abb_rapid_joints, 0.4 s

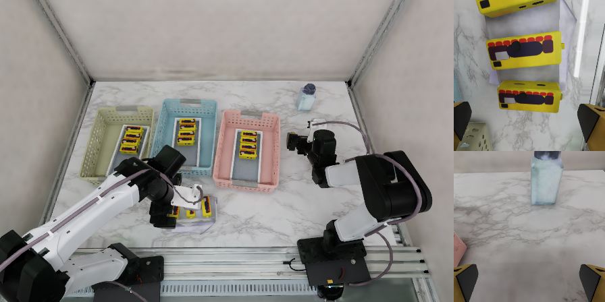R joints 4 90 21 42 8 5, 383 -313 65, 89 -11 -45, -12 -99 0, 93. L joints -39 70 51 -63 4 59, 156 157 104, 6 -15 -99, -98 16 -8, 93. Camera -118 41 856, 50 -7 -86, -11 -99 1
T_ROB_R: MoveAbsJ [3.6,90.1,21.2,41.6,7.7,4.7], vmax, fine, tool0;
T_ROB_R: g_MoveTo 93.0;
T_ROB_L: MoveAbsJ [-38.8,69.7,51.3,-63.2,3.7,58.9], vmax, fine, tool0;
T_ROB_L: g_MoveTo 93.0;

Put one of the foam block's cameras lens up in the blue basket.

T_ROB_L: MoveAbsJ [-38.8,76.2,51.0,-62.6,4.0,58.8], vmax, fine, tool0;
